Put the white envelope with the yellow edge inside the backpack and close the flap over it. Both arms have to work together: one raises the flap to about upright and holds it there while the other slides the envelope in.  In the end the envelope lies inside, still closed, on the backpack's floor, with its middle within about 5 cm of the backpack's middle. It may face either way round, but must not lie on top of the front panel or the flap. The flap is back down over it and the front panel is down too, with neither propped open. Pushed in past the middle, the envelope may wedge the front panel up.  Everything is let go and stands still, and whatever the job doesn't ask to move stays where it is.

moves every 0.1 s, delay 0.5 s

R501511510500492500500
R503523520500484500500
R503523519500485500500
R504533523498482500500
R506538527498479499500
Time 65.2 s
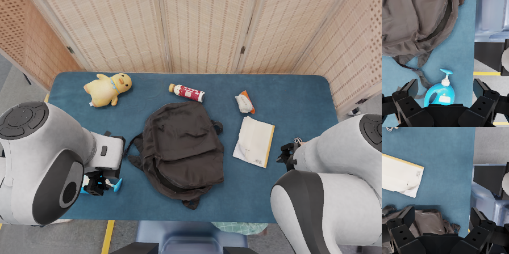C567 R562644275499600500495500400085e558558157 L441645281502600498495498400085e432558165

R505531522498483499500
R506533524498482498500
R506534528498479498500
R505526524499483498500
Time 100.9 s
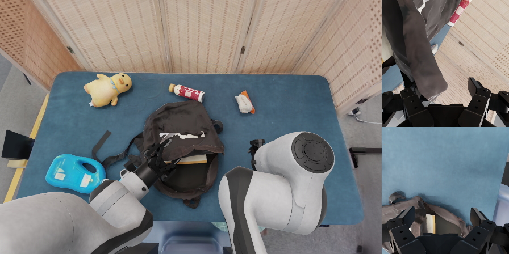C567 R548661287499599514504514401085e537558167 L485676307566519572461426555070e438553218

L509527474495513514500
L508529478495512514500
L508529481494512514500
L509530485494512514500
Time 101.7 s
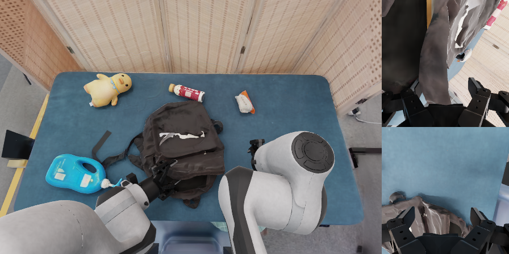C567 R548661287499599515504515401085e537558167 L487691290568544558487429569070e440552216

L501510495492506507500
L498502493493505506500
L493492491493504506500
L489483489493503507500
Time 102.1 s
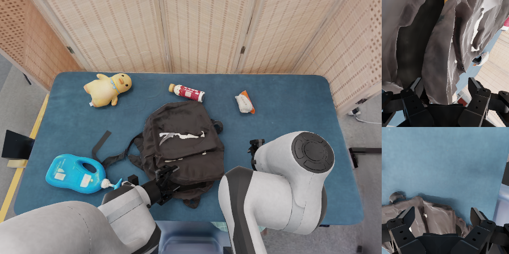C567 R548661287499599515504515401085e537558167 L486697286564559550503433575070e441552216

L485462499496503505515
L482446508499503503515
L474437515501502501515
L467434517503502500500
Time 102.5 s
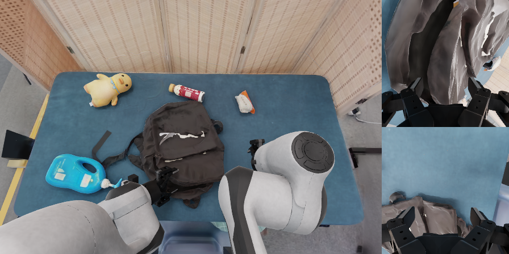C567 R548661287499599515504515401085e537558167 L484699284561566545508439579070e442552214

L475454509503502500500
L485475501
L496493494500503500500
L500503493498504501500
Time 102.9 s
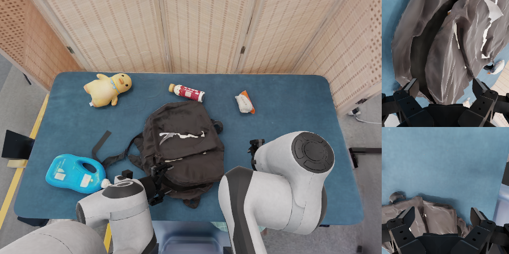C567 R548661287499599515504515401085e537558167 L480690285558572539512445583083e440551202

L502505495498504501500
L503504497498504501500
L502503498499503500500
L501503499
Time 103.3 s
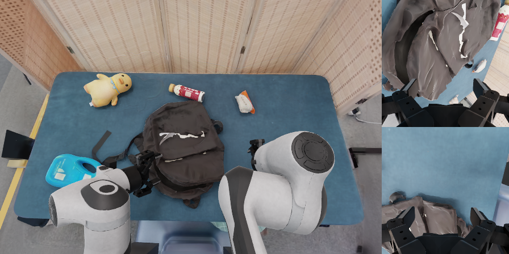C567 R548661287499599515504515401085e537558167 L472675290557570543510442581085e435552185

L500503500
L499502501
L499502501
L498502502
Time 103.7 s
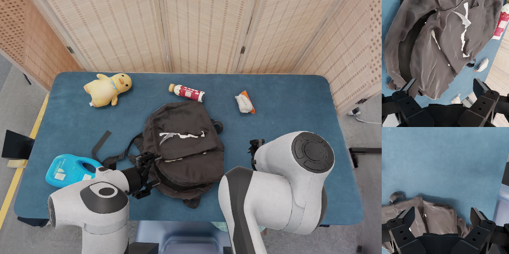C567 R548661287499599514504514401085e537558167 L472676289558570541512443581085e435552183

L499502502
L499502501
L500502501
hold
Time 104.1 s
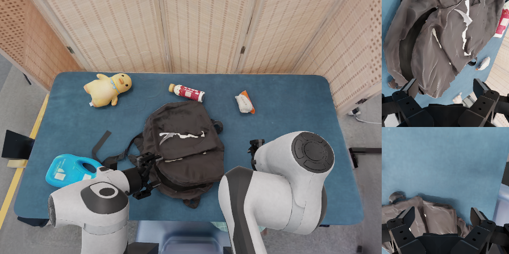C567 R548661287499599514504514401085e537558167 L473676288558570541513443581085e435552183

hold
hold
L500499502
L500499502
L500499502
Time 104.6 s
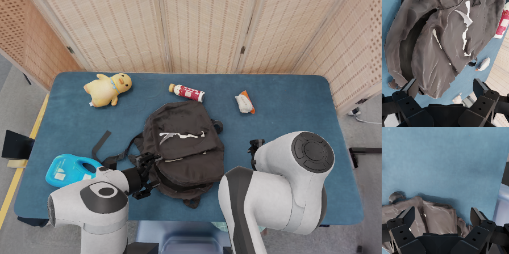C567 R548661287499599514504514401085e537558167 L472676288558571540513443581085e435552184

L500499502
L500499502
hold
hold
hold
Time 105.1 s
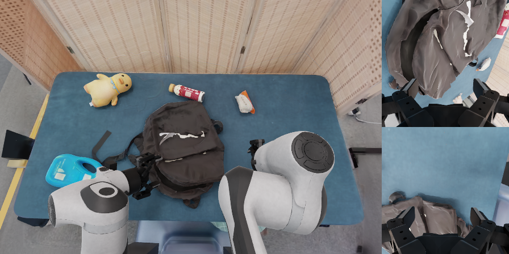C567 R548661287499599514504514401085e537558167 L472676288558571540513443581085e435552184

hold
hold
hold
hold
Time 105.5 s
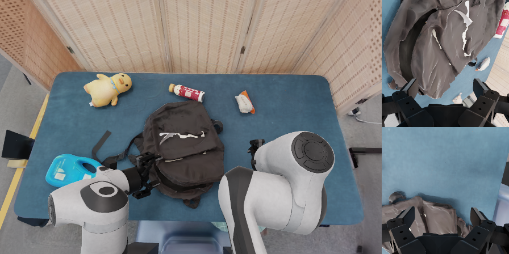C567 R548661287499599514504514401085e537558167 L472676289558571540513443581085e435552184

hold
